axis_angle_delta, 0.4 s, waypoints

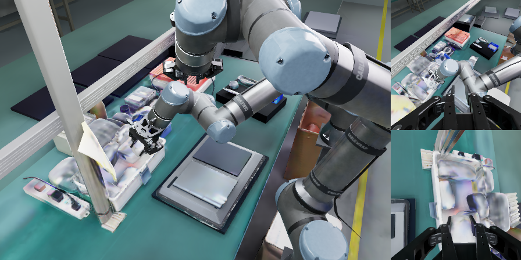R 659 232 161, 49 17 -86, 87 -10 48, 42. L 413 265 542, 33 -52 -78, -85 -53 0, 26. Camera 108 835 936, 35 -67 -66, -89 -45 -1

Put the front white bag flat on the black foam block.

right position: 0.2 -15.9 2.2; rotation: 0.27 0.20 -0.94 21.0; gripper: 0.2
left position: 0.0 0.0 0.0; rotation: 0.59 0.58 0.56 0.1; gripper: 2.6
